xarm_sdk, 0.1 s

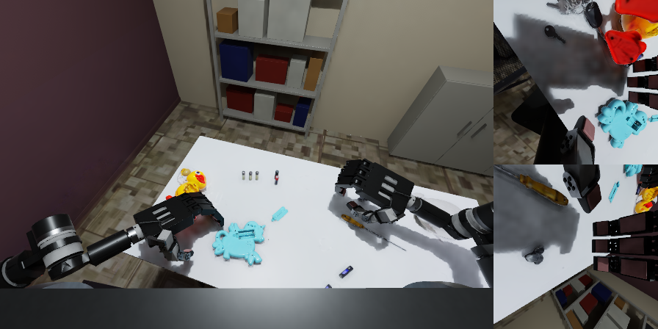R 502 -344 85, -20 87 -45, 97 26 6, 36, tips -22 93 159, -33 127 156, -38 150 134, -35 168 107. L 349 170 53, -35 -88 -31, -80 11 59, 107, tips -30 -95 161, 32 -207 205, 26 -232 180, 31 -246 144. Base. Camera 111 2 738, 64 0 -77, 0 -100 0
right.set_servo_cartesian([501.9, -344.1, 84.9, 172.6, -63.2, 111.5])
right.set_gripper_position(265)
right.move_thumb(-21.6, 93.1, 158.9)
right.move_index(-32.8, 127.4, 156.1)
right.move_middle(-37.7, 150.1, 133.6)
right.move_ring(-35.2, 168.4, 106.9)
left.set_servo_cartesian([349.4, 170.4, 53.4, 117.4, -48.0, -42.8])
left.set_gripper_position(747)
left.move_thumb(-29.9, -94.6, 160.7)
left.move_index(31.8, -207.1, 205.1)
left.move_middle(25.6, -231.8, 179.7)
left.move_ring(31.4, -246.4, 144.5)
base.move(0.0, 0.0, 0.0)

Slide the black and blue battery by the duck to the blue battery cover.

right.set_servo_cartesian([494.7, -366.5, 83.1, 183.3, -69.4, 97.9])
right.set_gripper_position(263)
right.move_index(-32.9, 126.9, 155.6)
right.move_middle(-37.7, 149.9, 133.5)
right.move_ring(-35.2, 168.2, 106.8)
left.set_servo_cartesian([347.7, 164.7, 55.1, 115.1, -48.0, -40.9])
left.set_gripper_position(744)
left.move_thumb(-29.5, -94.7, 160.6)
left.move_index(31.7, -207.0, 205.0)
left.move_middle(25.1, -232.1, 179.9)
left.move_ring(31.1, -246.5, 144.6)
base.move(0.0, 0.0, -0.1)
